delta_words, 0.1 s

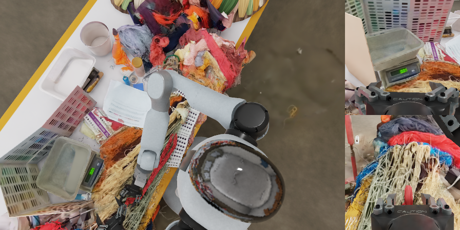R -229 1190 -177, -44 52 -74, -90 -19 40, 54. L -288 1062 -154, -55 58 60, 73 -2 68, 101. Camera 1265, 0 97 23, 100 0 0

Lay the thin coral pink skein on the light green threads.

R right 1 up 1 away 2 tipaway 0 open 1
